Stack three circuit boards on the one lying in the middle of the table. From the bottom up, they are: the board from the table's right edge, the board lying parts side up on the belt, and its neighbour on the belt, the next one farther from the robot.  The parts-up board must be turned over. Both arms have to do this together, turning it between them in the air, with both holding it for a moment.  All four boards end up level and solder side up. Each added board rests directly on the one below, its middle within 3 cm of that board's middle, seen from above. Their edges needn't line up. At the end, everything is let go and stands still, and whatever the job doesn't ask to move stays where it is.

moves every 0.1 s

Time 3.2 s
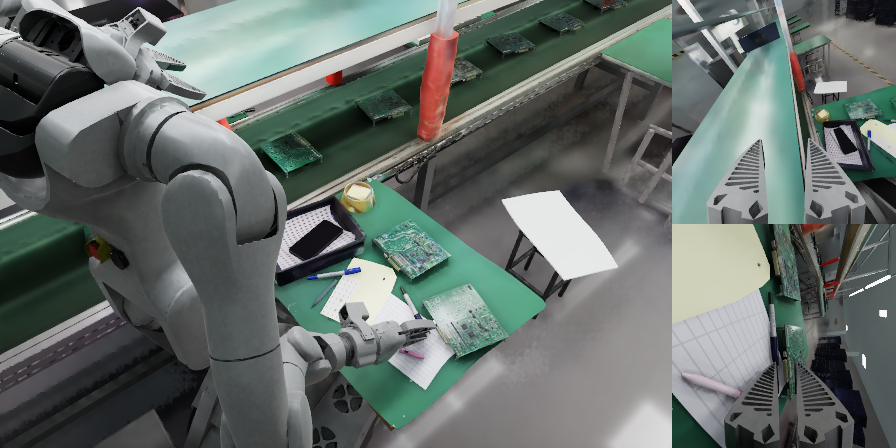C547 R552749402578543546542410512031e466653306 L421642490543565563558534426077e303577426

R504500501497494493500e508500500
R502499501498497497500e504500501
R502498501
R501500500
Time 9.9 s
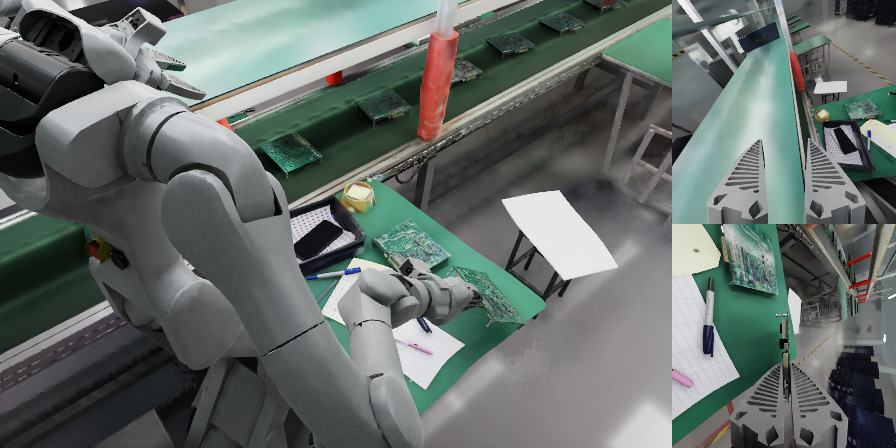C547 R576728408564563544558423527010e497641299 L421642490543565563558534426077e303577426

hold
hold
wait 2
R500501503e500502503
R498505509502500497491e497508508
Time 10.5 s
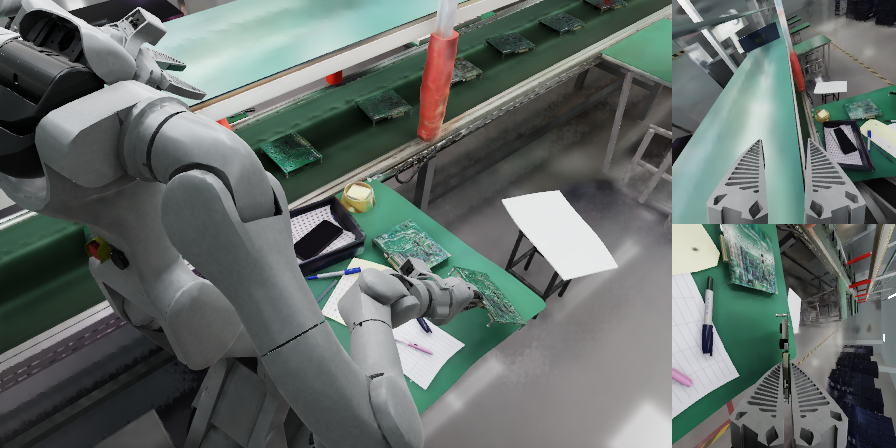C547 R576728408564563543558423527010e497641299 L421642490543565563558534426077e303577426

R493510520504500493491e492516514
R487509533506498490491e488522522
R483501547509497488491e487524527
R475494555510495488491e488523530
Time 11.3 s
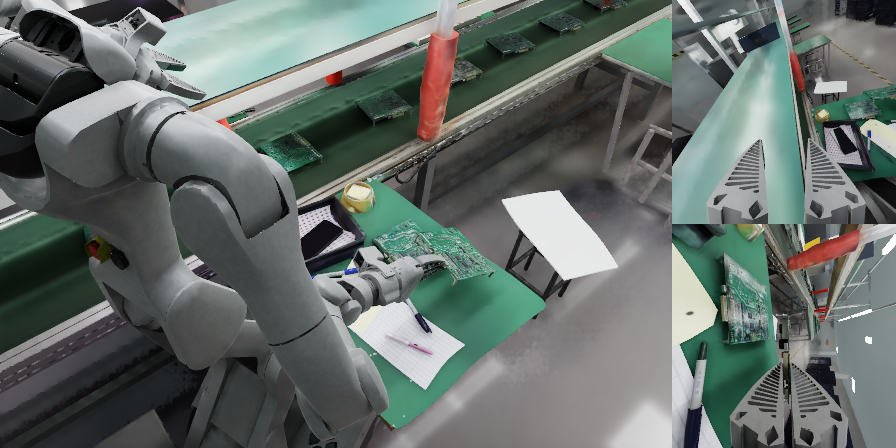C547 R559729435572536560533407516010e490654315 L421642490543565563558534426077e303577426

R498496508
R498499503
R498500502
R498500502
R498500502
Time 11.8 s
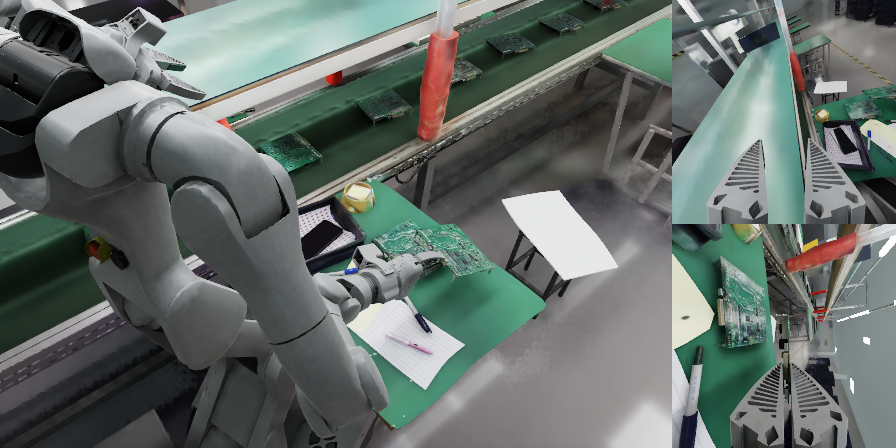C547 R559728437572535560533407516010e490655315 L421642490543565563558534426077e303577426

hold
hold
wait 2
R489507508e496505508
R463518530501497497491e486515528
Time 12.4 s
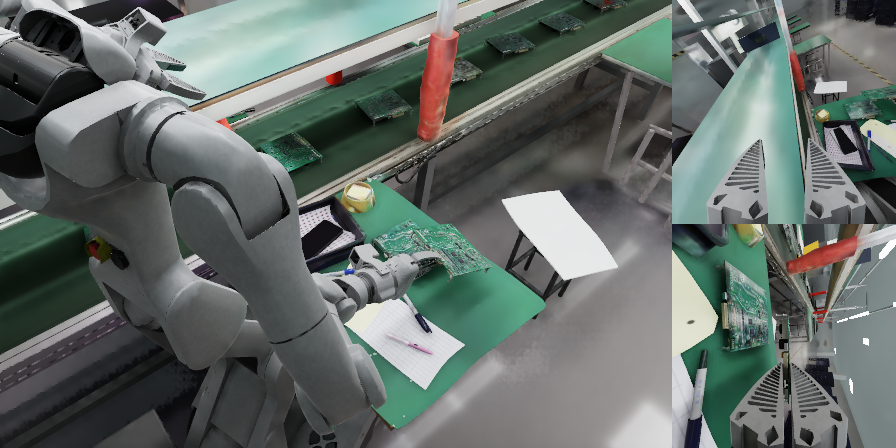C547 R555730439571534561531406516010e488656318 L421642490543565563558534426077e303577426

R440519553502493494491e479520545
R447508554503493495491e482516542
R478497531503497497491e492507523
R498496510
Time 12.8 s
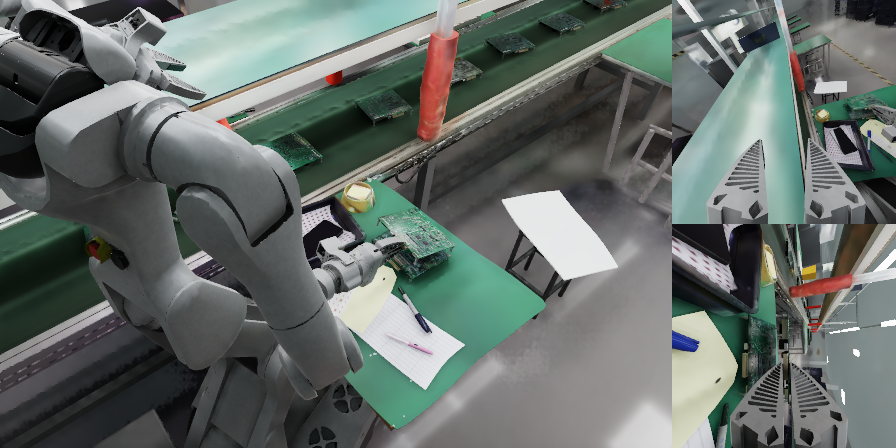C547 R538734454568529567525404516010e483661330 L421642490543565563558534426077e303577426

hold
hold
hold
hold
hold
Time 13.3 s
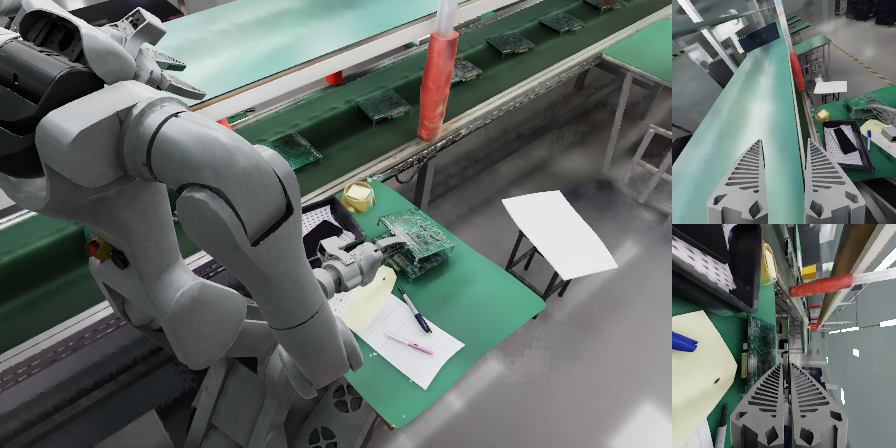C547 R539734454569529567525404516010e483661331 L421642490543565563558534426077e303577426

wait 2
R498506499500499501491
R497511498501498501491
R497511498
R499511497
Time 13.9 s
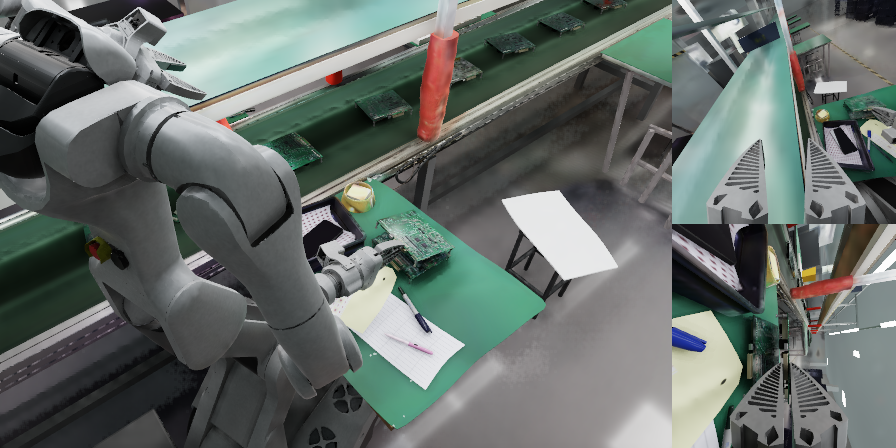C547 R538737454567528568525404515010e482661331 L421642490543565563558534426077e303577426

R499510499
R499507499500500500514
R500503500500500500514
R500502500500500501513
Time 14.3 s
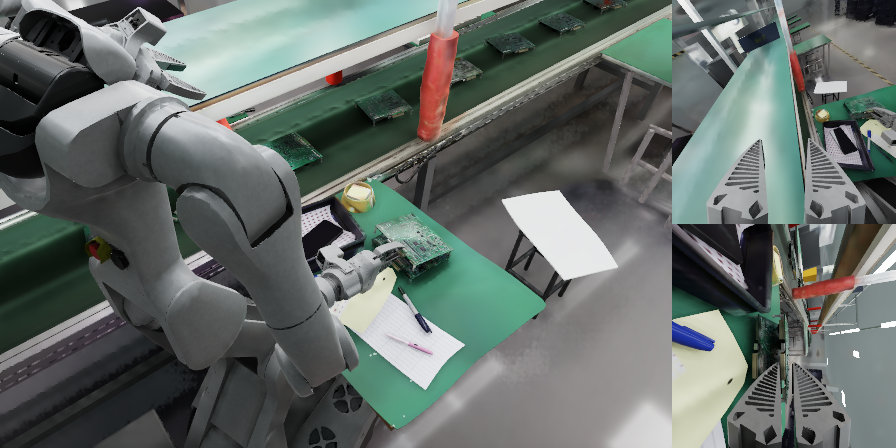C547 R538739454567528568525404515021e481662332 L421642490543565563558534426077e303577426

hold
hold
hold
hold
R501505499
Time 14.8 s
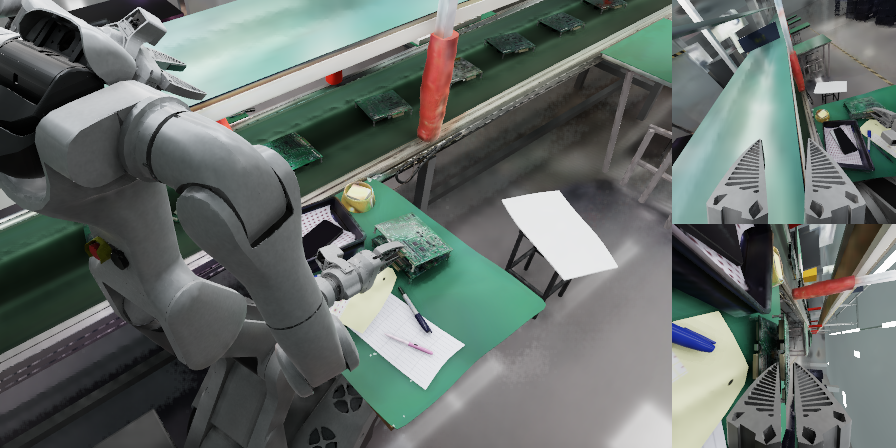C547 R537739454567528569525404515022e481662332 L421642490543565563558534426077e303577426

R501509499
R500511499500501500506
R500510500500501500506
R500510501500500500510
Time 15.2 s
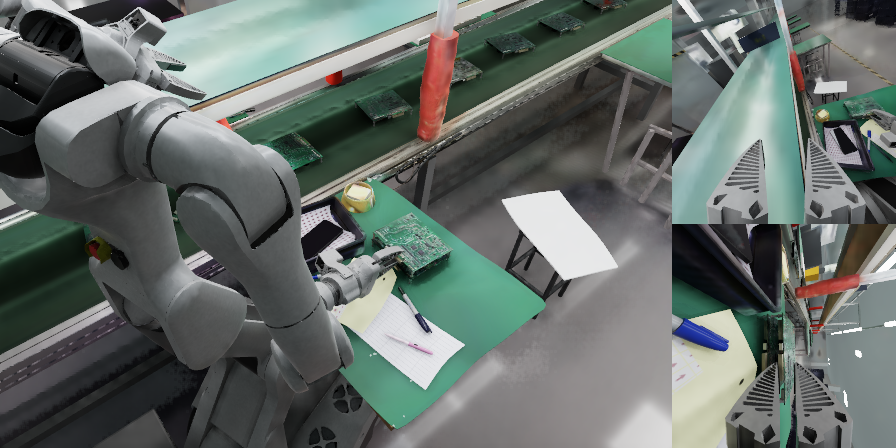C547 R537743453567529568526405515027e479662334 L421642490543565563558534426077e303577426

R500510501500500499507
R495505497
R490502495
R489502492
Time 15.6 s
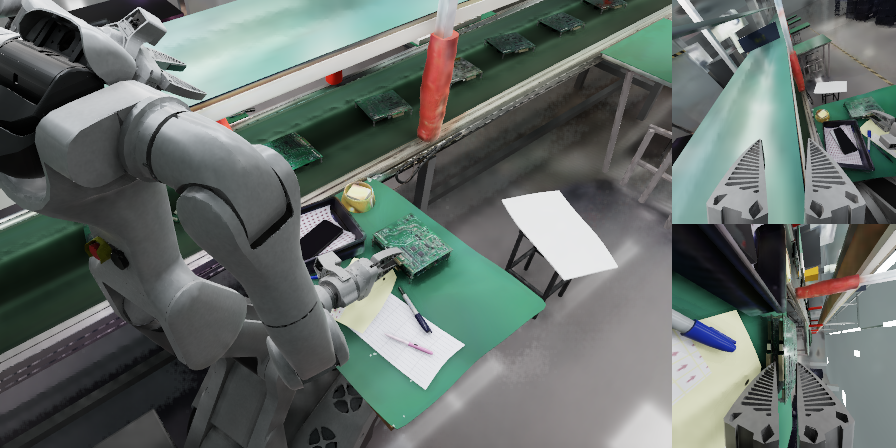C547 R536745453568528568525404515033e478663334 L421642490543565563558534426077e303577426

R490502492
R491496494500497500500e498498485
R492490496500494500500e506495478
R494489493499494500500
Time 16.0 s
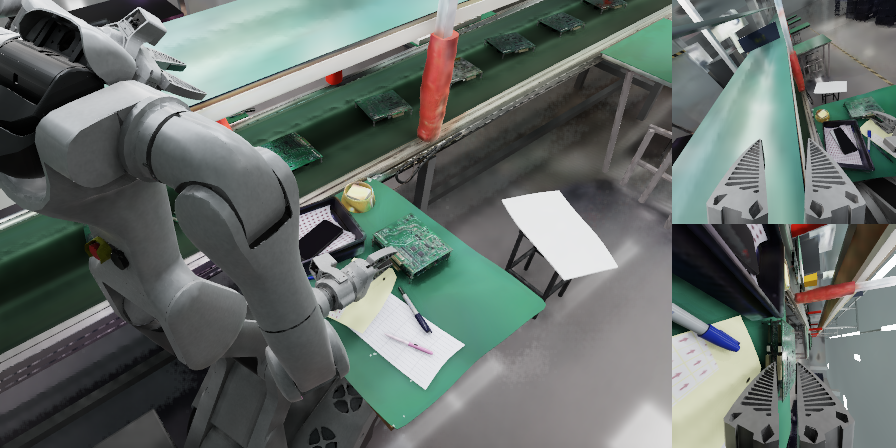C547 R533742451564528571525404515033e479661329 L421642490543565563558534426077e303577426

R495488493499494500500
R494488493499493500500
R494489493499493499500
R496494495499495499500
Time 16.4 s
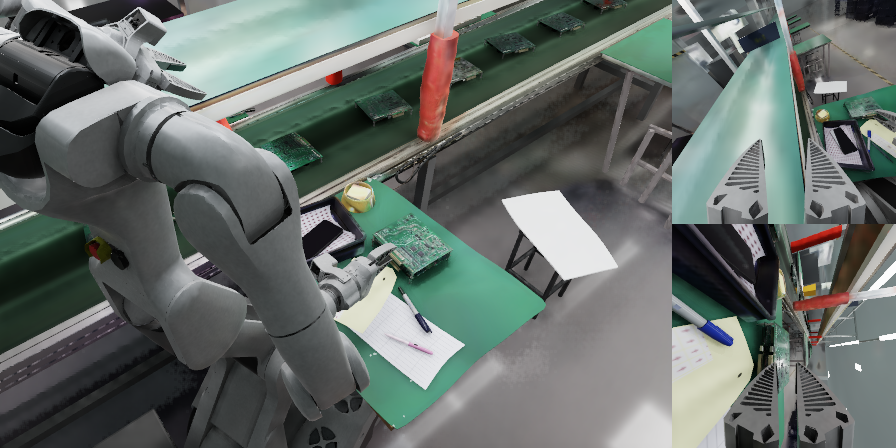C547 R532737450558528576523404518033e485659322 L421642490543565563558534426077e303577426

R497499497
R497501498
R496502499
R496502499
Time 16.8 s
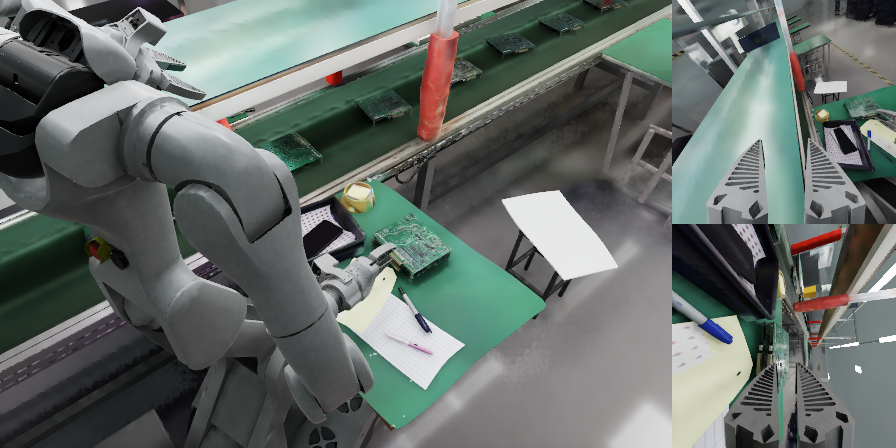C547 R532737450557528577523404518033e486658321 L421642490543565563558534426077e303577426

R496502499
R498502499
R499501499
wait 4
Le500500500
L502501501500500498500e499502499
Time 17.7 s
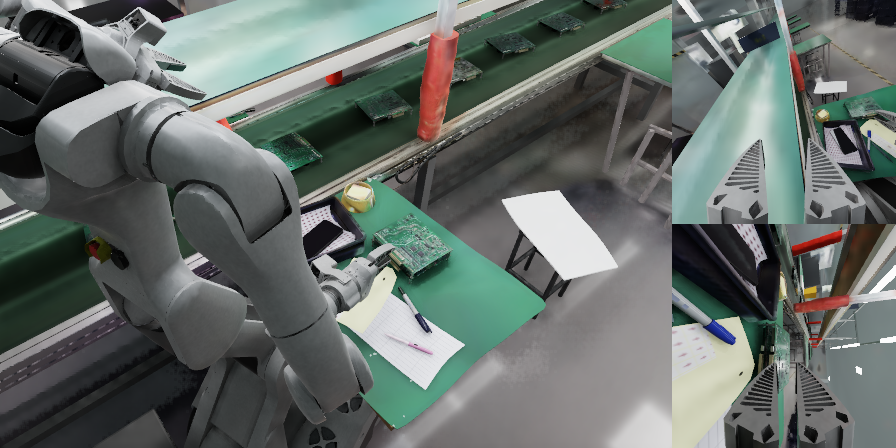C547 R531737449557528577523404519033e486658321 L421642490543565563558534426077e303577426

L505503503499499497500e499504498
L507504505498499495500e499505498
L509502509499499493500e498507496
L510503508498498492500e497509493
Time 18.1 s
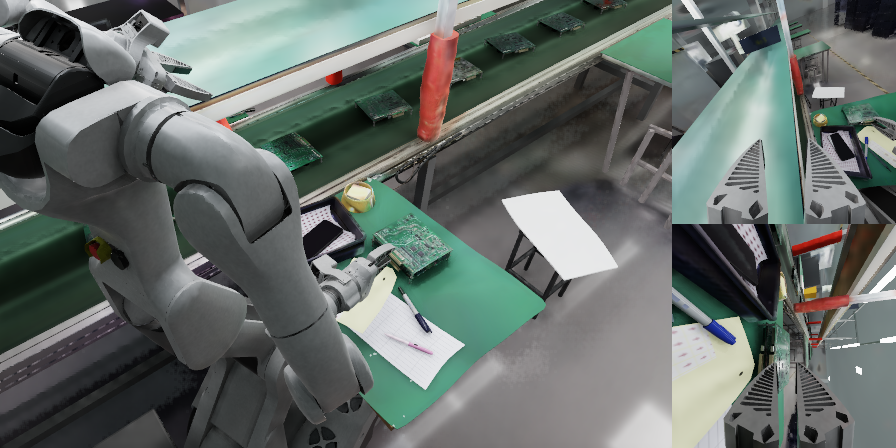C547 R531737449557528577523404519033e486658321 L424644491546563562560529425077e303579424

L512503509498498491500e497510494
L515501510499499489500e497512491
L516501509500500488500e496514488
L517500507500501488500e496516488
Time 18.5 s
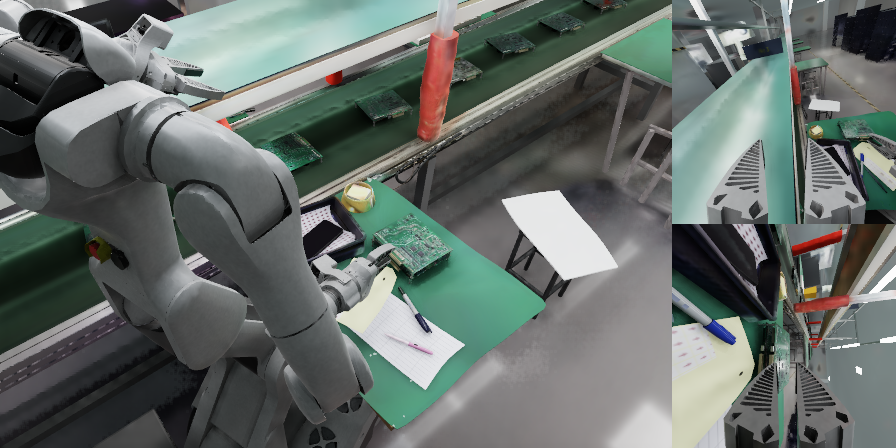C547 R531737449557528577522404519033e486658321 L430646494556557561564518425077e302585421

L518498505500502488500e497517488
L518495503501502488500e497518487
L519494500502503488500e498519486
L521493496503505488500e498520484
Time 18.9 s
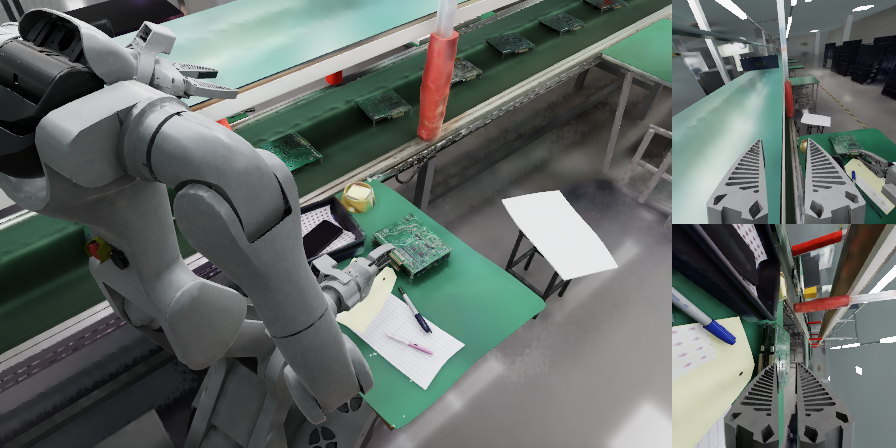C547 R531737449557528577522404519033e486658321 L438645494567546559562509422077e301592416

L521491491504506488500e499520483
L521490487504507489500e500520482
L522489482504508490500e501520483
L522488478505508490500e502520483
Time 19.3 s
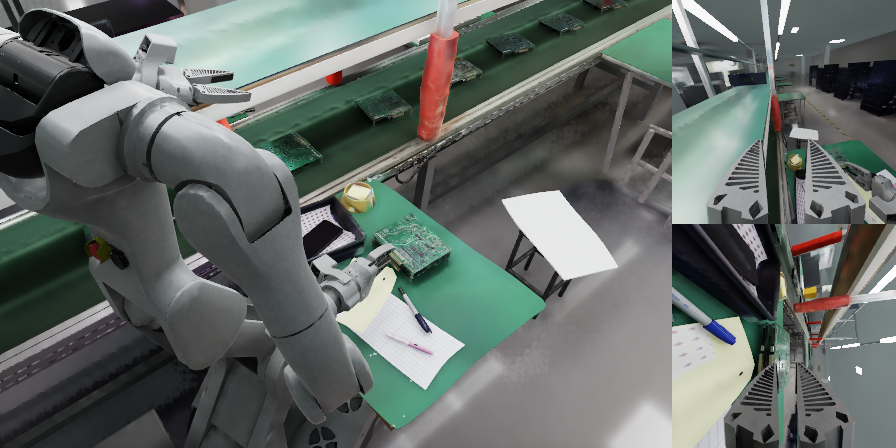C547 R531737449557528577522404519033e486658321 L448643486579532552554506416077e301600410

L522488473506509491500e502519482
L521488470506509492500e503518482
L520488469505509493500e504518483
L519489468505509494500e504516484
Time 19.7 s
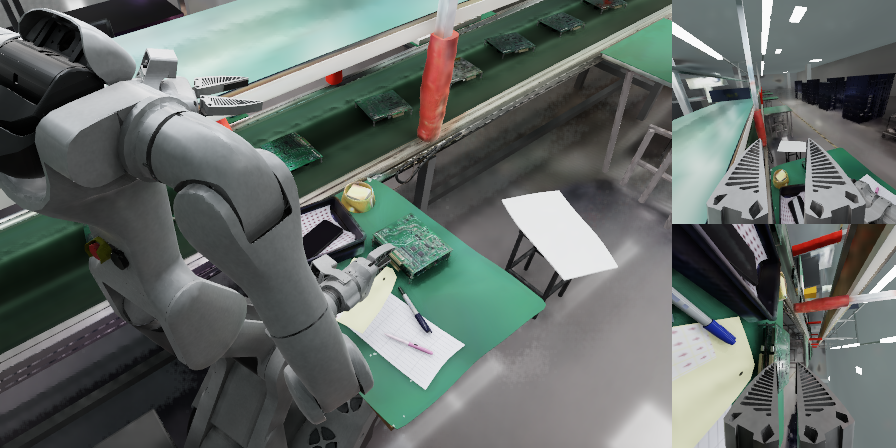C547 R531737449557528577522404519033e486658321 L457639473588520543542507410077e302607403

L517490469506509495500e505515486
L515490470505508495500e504513487
L513491473504507496500e504511489
L510493478504506497500e504509491
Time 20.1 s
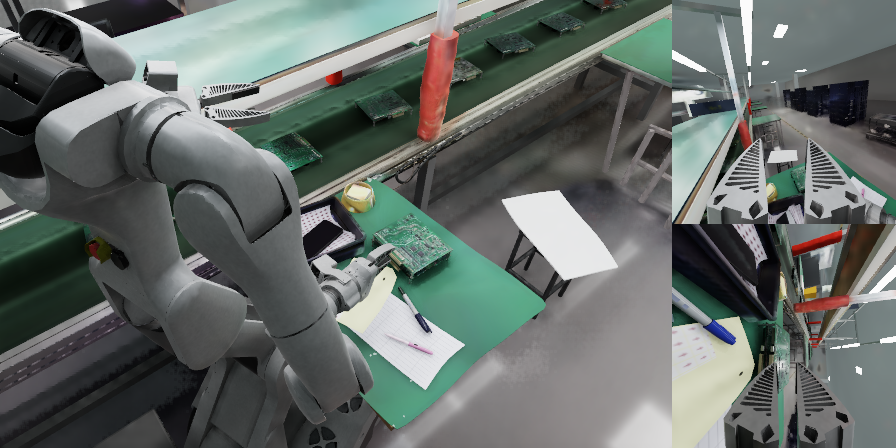C547 R531737449557528577522404519033e486658321 L462636461593513534533511406077e304612399

L507495484503504498500e503506494
L504497491502502499500e502504496
L502498496e501502499
L501497499
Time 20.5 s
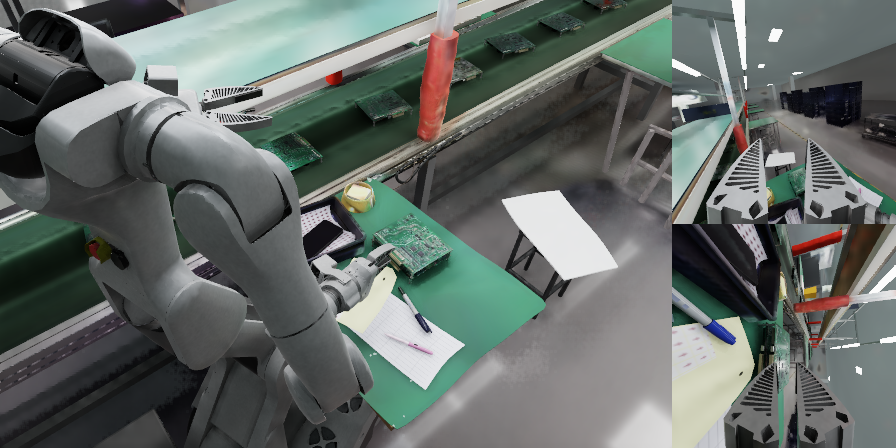C547 R531737449557528577522404519033e486658321 L464636457594511531530513405077e304613397

L501497499
L501498499
L501498499
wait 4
L497513506497498501500e501502499
L487550519491490506500e503506495
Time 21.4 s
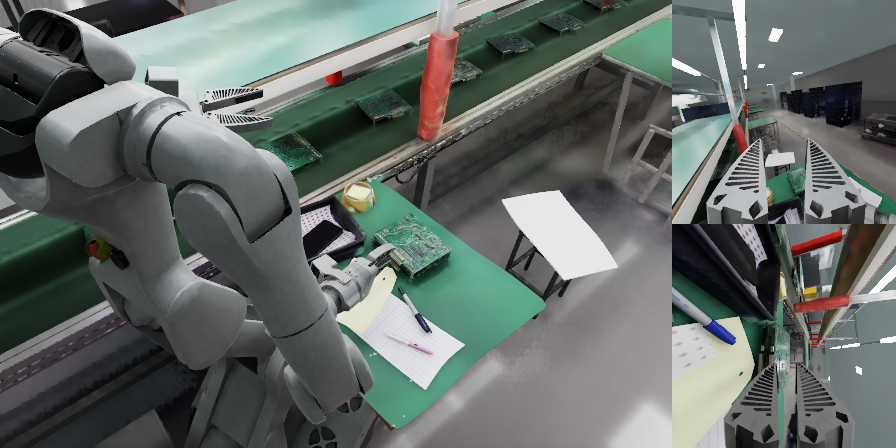C547 R531737449557528577522404519033e486658321 L464639458593513533532511406077e305614396

L471600528484481514500e506511488
L454641518479476522500e509515483
L439661494477476528500e511517480
L459598489486487518500e507509487
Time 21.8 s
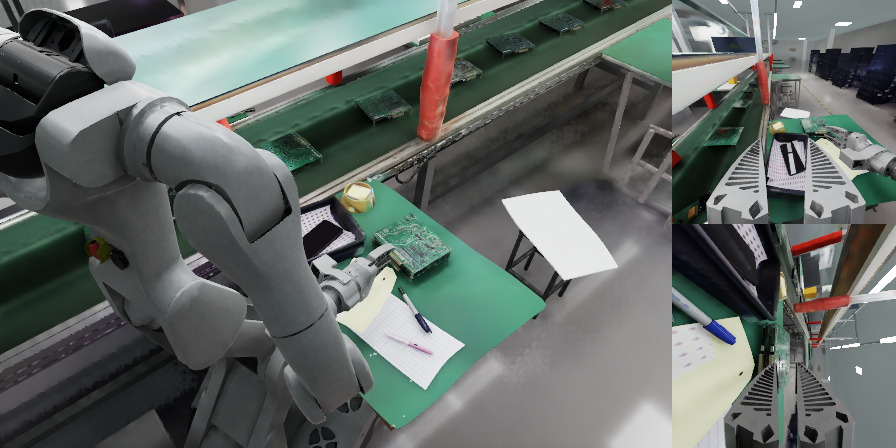C547 R531737449557528577522404519033e486658321 L449686462574545549555500417077e308619391

L456590472488489518500e507509487
L444606451486488524500e510511484
L441602440486491525500e510510483
L461558459492496516500e506506489
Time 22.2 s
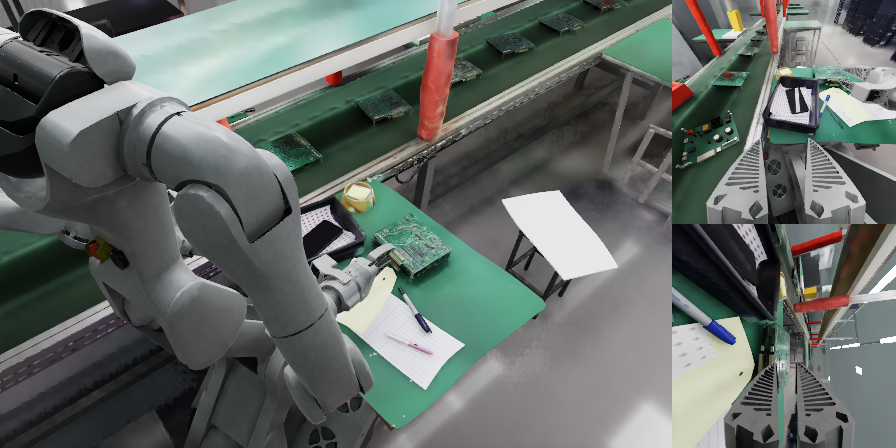C547 R531737449557528577522404519033e486658321 L429725443549573547566503425077e311624386

L482524483497499507500e502502495
L493507496
L496503499
L497503499
L497503498
L497503498
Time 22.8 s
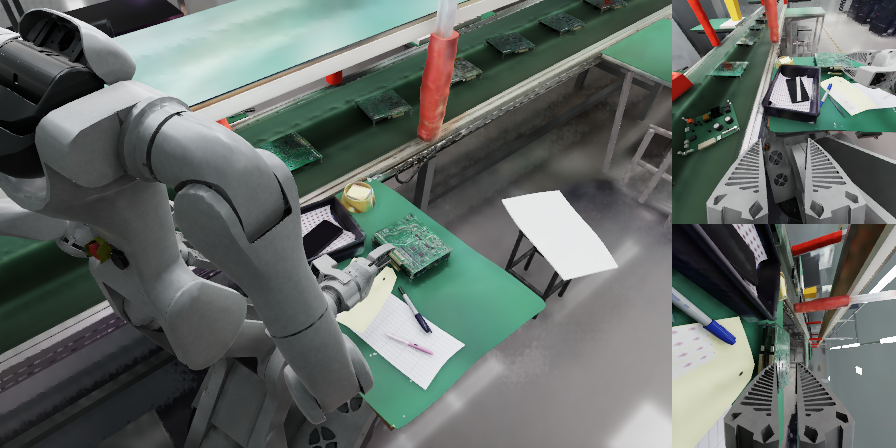C547 R531737449557528577522404519033e486658321 L426729441547576546566505425077e312624385

L498502499
L498502499
hold
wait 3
L498503511501498500500e503504498
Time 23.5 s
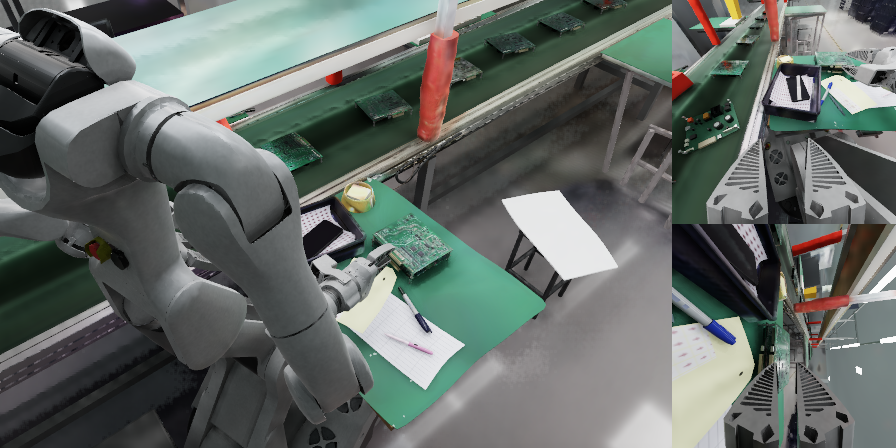C547 R531737449557528577522404519033e486658321 L425730441546576546567505426077e313625384

L494510539504493499500e511514494
L490517575508486497500e523528490
L486521599510481494500e535539488
L482521607509478492500e545545489
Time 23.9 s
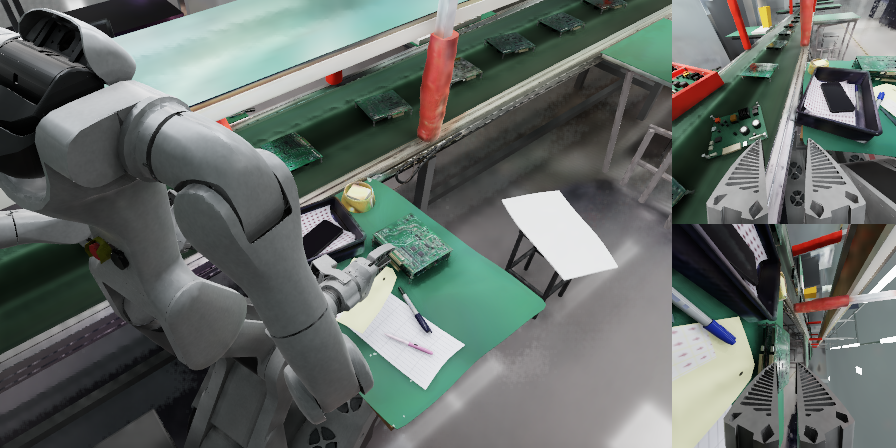C547 R531737449557528577522404519033e486658321 L417738470537570562581509441077e322634381

L481520598507477491500e551545493
L485519580505478490500e551540497
L492516557503482490500e545531500
L499508534501489492500e530519501
